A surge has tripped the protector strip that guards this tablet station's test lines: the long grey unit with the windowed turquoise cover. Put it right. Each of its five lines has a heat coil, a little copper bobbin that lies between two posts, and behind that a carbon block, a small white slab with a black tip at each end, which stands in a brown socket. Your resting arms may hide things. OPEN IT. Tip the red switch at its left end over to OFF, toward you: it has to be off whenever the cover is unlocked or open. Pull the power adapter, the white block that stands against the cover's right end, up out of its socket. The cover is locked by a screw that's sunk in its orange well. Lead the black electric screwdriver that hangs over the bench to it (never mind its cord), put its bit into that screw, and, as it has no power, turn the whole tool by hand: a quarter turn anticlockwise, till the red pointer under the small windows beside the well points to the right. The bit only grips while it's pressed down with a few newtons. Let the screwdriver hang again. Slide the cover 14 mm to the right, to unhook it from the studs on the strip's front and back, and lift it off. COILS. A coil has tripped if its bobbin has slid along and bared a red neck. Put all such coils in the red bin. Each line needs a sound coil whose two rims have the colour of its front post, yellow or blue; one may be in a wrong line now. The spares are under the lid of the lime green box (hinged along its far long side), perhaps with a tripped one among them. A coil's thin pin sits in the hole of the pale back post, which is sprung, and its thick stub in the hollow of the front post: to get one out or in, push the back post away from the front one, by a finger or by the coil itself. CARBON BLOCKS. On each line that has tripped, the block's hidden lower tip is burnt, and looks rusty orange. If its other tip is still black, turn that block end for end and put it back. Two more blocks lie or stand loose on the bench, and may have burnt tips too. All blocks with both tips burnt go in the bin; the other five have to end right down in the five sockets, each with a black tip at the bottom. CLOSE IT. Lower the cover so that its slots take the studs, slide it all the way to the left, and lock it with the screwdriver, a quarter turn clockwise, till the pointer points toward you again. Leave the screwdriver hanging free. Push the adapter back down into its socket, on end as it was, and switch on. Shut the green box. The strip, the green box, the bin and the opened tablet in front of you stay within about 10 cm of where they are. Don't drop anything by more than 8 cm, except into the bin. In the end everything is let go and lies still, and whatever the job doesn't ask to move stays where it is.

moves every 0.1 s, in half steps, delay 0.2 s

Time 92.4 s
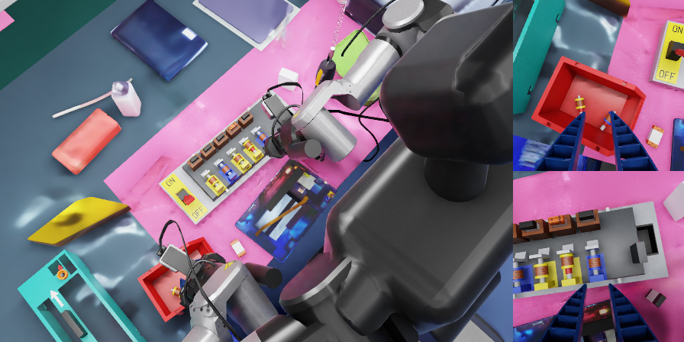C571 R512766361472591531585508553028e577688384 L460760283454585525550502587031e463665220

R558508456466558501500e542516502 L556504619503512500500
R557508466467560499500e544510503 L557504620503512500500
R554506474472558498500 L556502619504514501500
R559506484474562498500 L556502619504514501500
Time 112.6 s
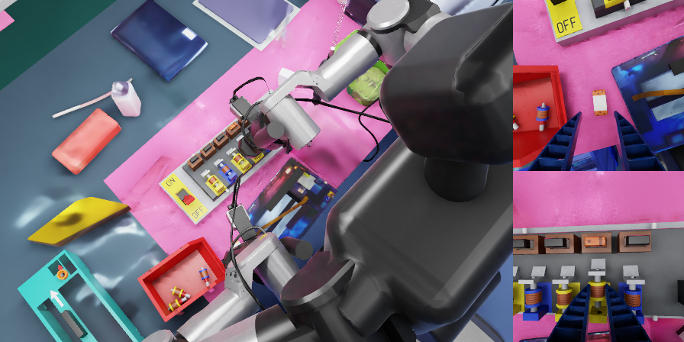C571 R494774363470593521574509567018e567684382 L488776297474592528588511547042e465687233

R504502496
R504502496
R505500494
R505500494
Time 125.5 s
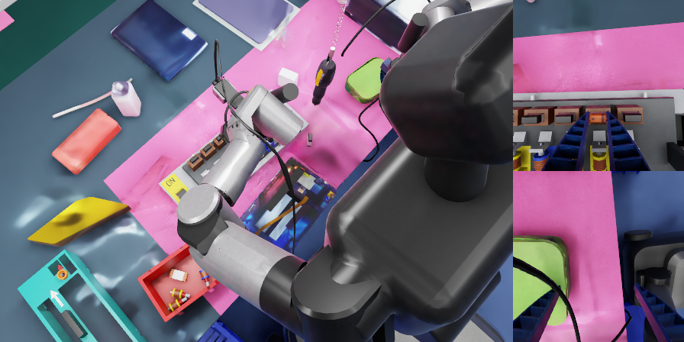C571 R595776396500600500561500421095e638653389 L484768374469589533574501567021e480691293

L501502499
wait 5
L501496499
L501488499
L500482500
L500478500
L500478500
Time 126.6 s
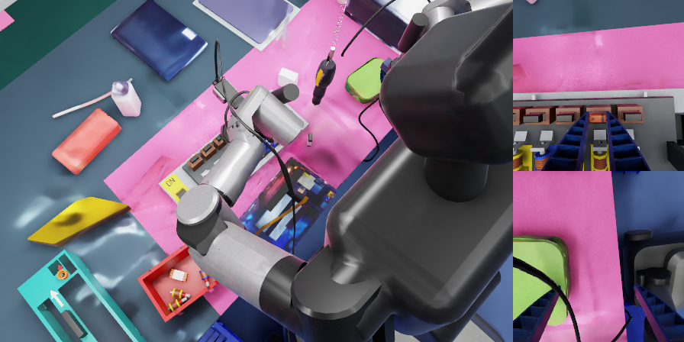C571 R595776396500600500561500421095e638653389 L484768374469589533574501567021e479690293

L501478501
L501480501
L501478501
L500478500
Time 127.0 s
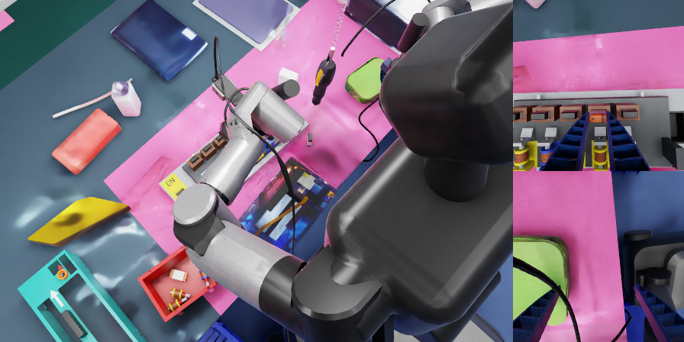C571 R595776396500600500561500421095e638653389 L484764374469589533574501567021e478689293

L500478500
L501486501
L500492503
L497494503
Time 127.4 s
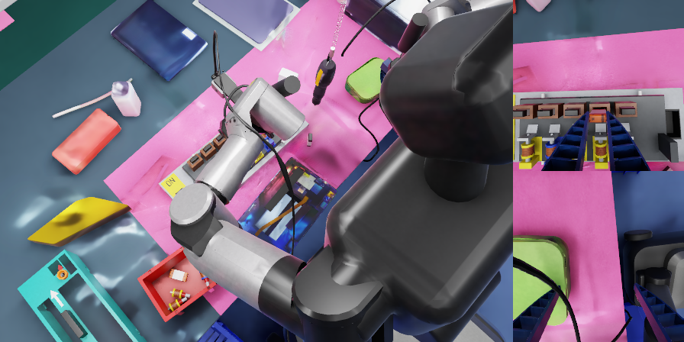C571 R595776396500600500561500421095e638653389 L484761374469589533574501567021e477688293

L499494504
L500494503
L497494503
L499496501
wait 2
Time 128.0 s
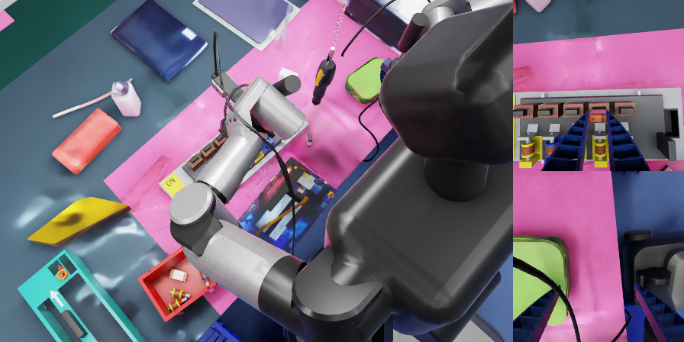C571 R595776396500600500561500421095e638652389 L484760374469589533574501567021e477688293

hold
R500472500 L489488476500496500490
R500442500 L480478451
R486444495504478507460 L472476419500492500490
R470462482507454513460 L470476398500490500490
R461484469506444514460 L467484389500490500490
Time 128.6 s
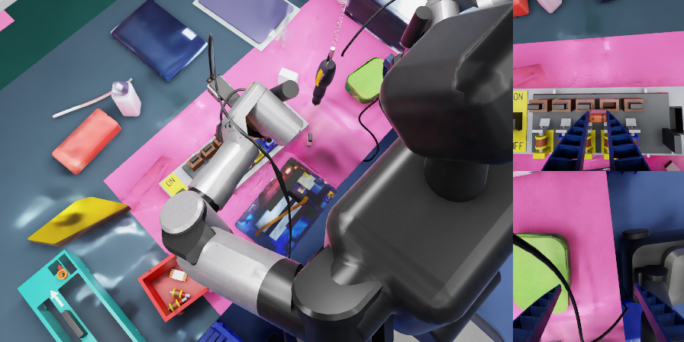C571 R595771395501600499561499421095e639648389 L482757370468589533573501568022e474687290

R461498469508440515479 L469490388500490500490
R459502467510438515491 L470498386500490500490
R458504463510440515500 L467502386500490500490
R455504463512440514500 L464504386499490499490
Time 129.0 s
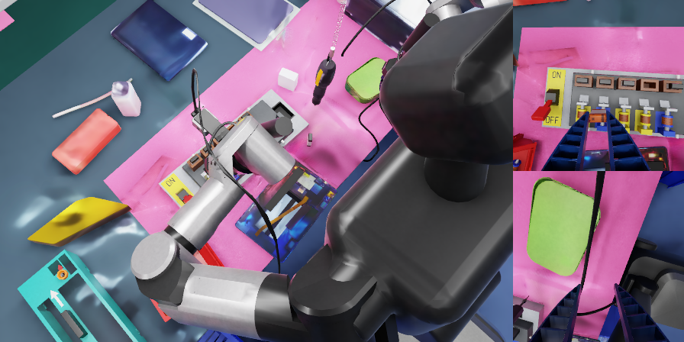C571 R586766391488599505589513456042e639645388 L474753346465588531567501574022e463685270

R457504464515440514500 L463504388500490497490e476458397
R458502463517440514500 L462504389500488497490e483448396
R461502460517442514500 L460506385499490499490
R462502459520444514500 L463504385499490499490
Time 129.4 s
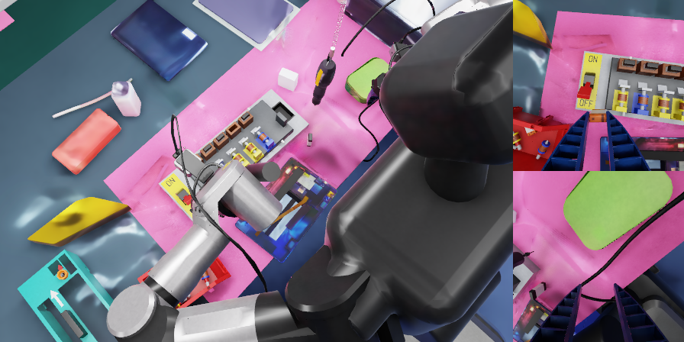C571 R577767385475597508597525501042e639648388 L466752323463588529561499579022e458679249

R464504460524444512500 L464504384499488499490
R466504457526444511500 L470502383501488501490
R465504456526444511500 L477504382502488504490
R465504459529446508500 L494512379499490507490
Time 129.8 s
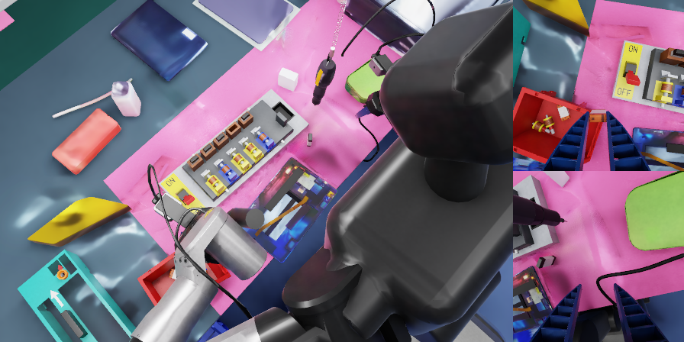C571 R569767379462592512584529546042e640654387 L458752301461588527554498584022e459666229

R462504461530448509500 L504518377497490509490
R455502463530448509500 L506546418499494504490
R452504466530446506500 L499570458
R432504479530444506500e461538515 L495572487
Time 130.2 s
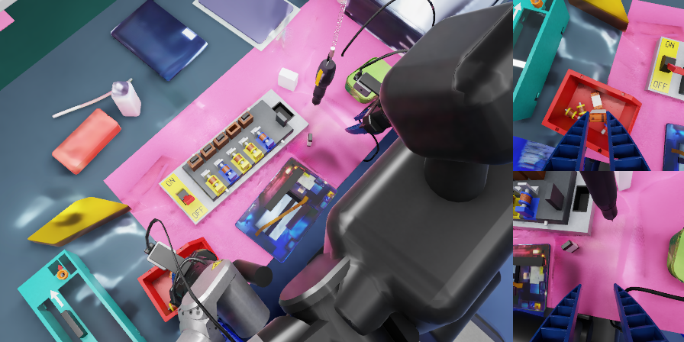C571 R560767372451586514556518581042e639662387 L455754280453585526548500588022e464656215

R416504492527444506500 L493566496
R415500508517456505500 L499540499
R424498516507470501500 L503516497
R455496518504484501500 L506504497
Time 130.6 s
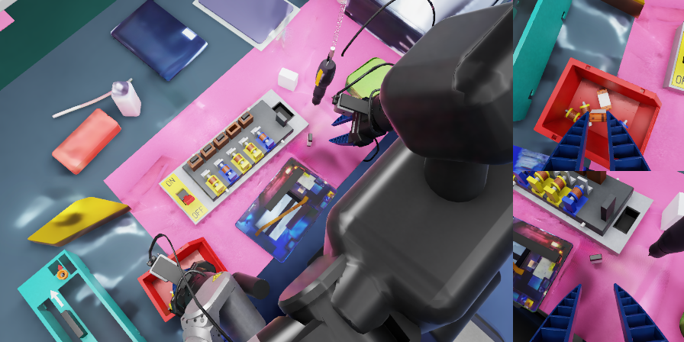C571 R549769368443582511522503597042e634669388 L453766277453585525548500588022e465663215

R480494509503496503500 L504504498
L503504497
L503502497
L503502497
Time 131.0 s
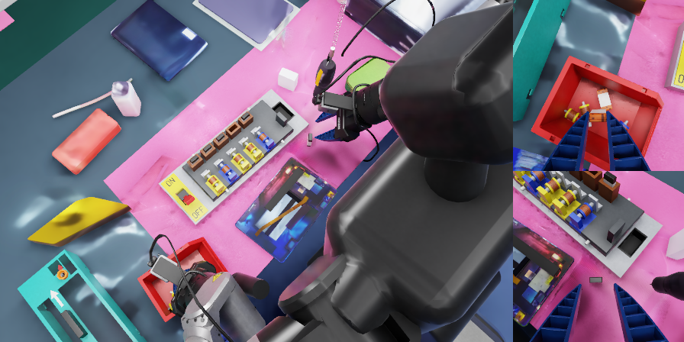C571 R539768371441581506509499600042e627669392 L453767277453585525548500588022e465664215

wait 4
R493518499 L501500499500498500516
R486534498 L500500500500498500516
R487538499 L504480498500500500513
R493530499 L508462497
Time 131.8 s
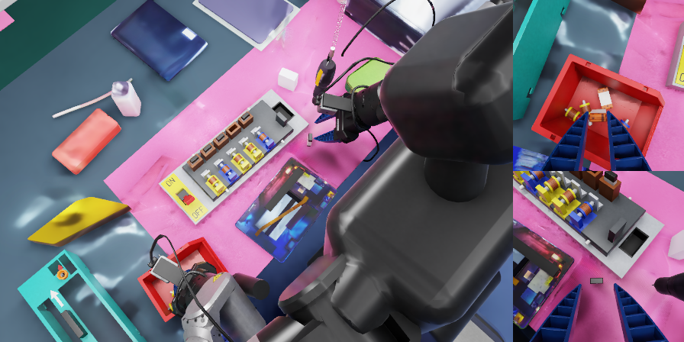C571 R538770371441581506510499600042e626671392 L453768277453585524547501588028e465664215

R494524500 L506458497
R496514499 L500476500
R499510499 L500480500
R500510500 L501478499
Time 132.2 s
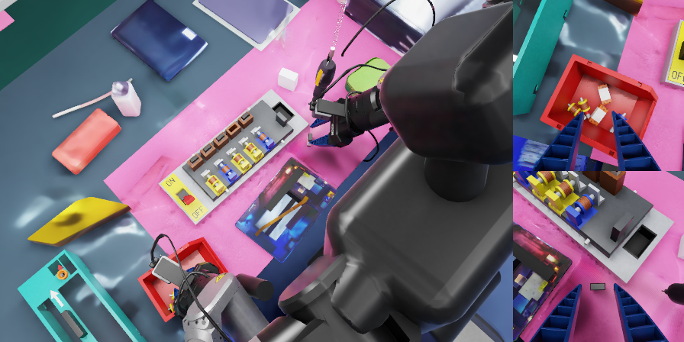C571 R536776370441581506510500600042e624676391 L455762276454585524548501588035e465659214

R500510500 L500478500
R500508500 L499482501
R499506499 L499484501
R500506500 L499486501
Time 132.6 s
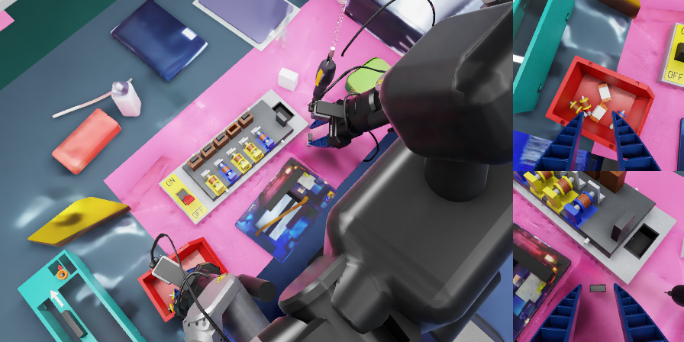C571 R536777371441581506510499600042e623677391 L456759275454585524548501588035e465656214

R500506500 L499486501
R500506500 L499486501
R500506500 L499488501
R500506500 L499492501
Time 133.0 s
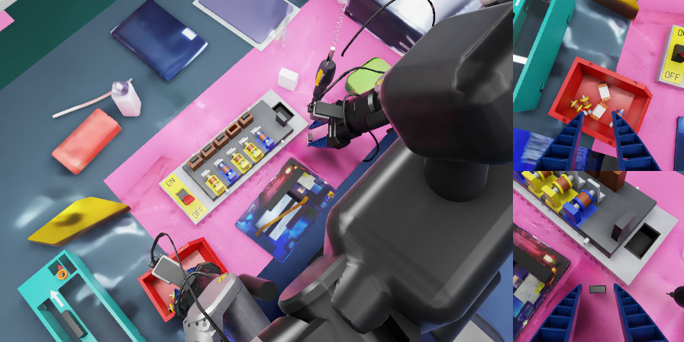C571 R536778371441581506510499600042e623678390 L457756275454585524548501588035e465655213

L497494503
L496496502
L496496502
L496498502
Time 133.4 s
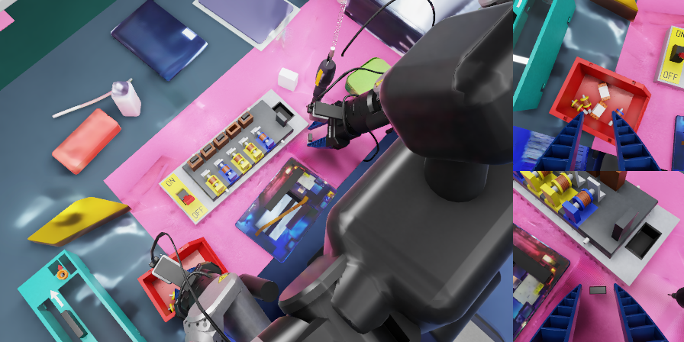C571 R536779371441581506510499600042e622678390 L457755275454585524548501588035e466654213

L497498503
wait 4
R500500500500498500460
R500500500500498500460
R500498503500500500472
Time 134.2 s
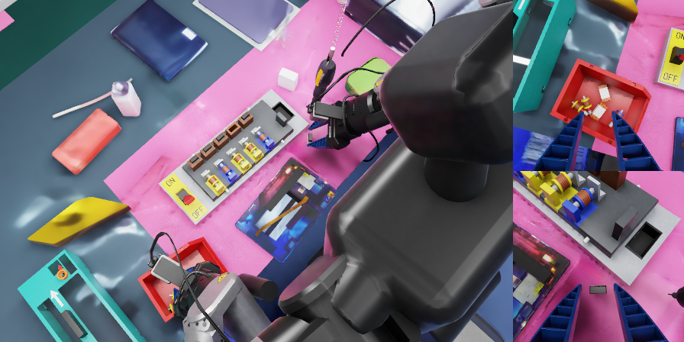C571 R536779370441581506509500600034e622678390 L456755275453585524547501588035e466653213

R500498503500500500479
R500498503500500500479
R499498501500500500479
hold
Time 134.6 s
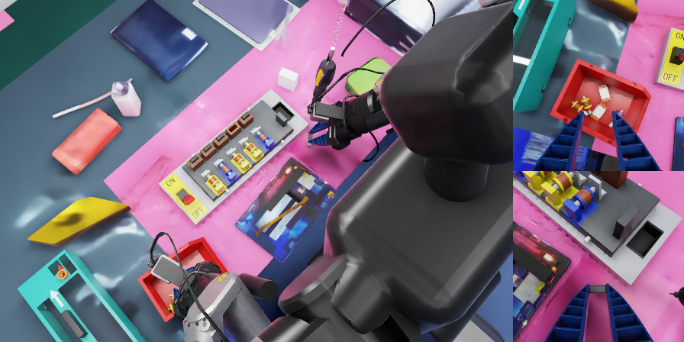C571 R536779370442581505509500600021e622678390 L456755275453585524547501588035e466654213

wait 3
R500470500
R500442500
R485438481489520503490
R473450461476542505490
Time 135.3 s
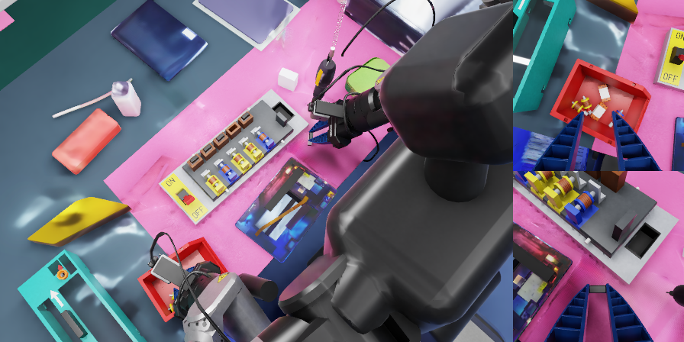C571 R536775370442581505510501600021e623677391 L457755275453585525547501588036e466654213

R452450446468554502490
R436444448465560500490
R404432470473552499490
R389428489483544498490
